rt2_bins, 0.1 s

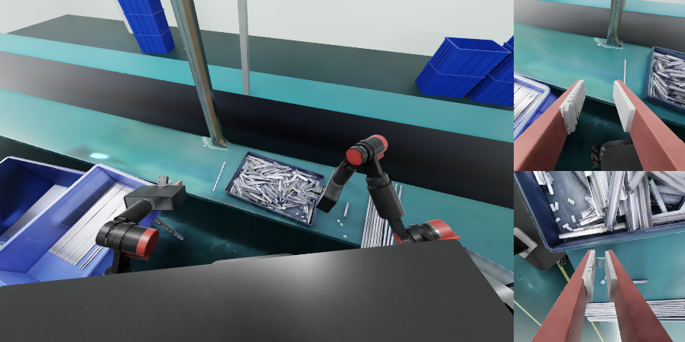R 379 -295 97, -1 0 -100, 79 -62 -1, 10. L 469 263 191, 78 -9 -61, -10 -99 1, 30. Base. Head -6 54. Camera 106 -7 743, 58 -5 -81, -9 -100 0

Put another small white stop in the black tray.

0 144 133 125 129 128 127 255 128 128 128 128 128 128 147 128 128 128 128 128
